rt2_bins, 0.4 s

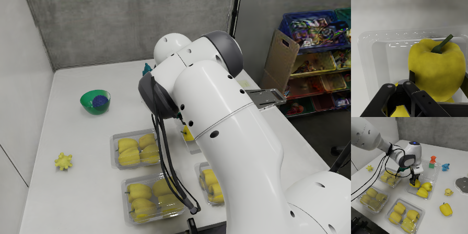R 657 -75 67, -4 -1 -100, 100 -3 -4, 64. Camera -112 214 860, 73 -19 -66, -26 -97 0

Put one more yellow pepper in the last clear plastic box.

0 128 128 128 129 128 129 35
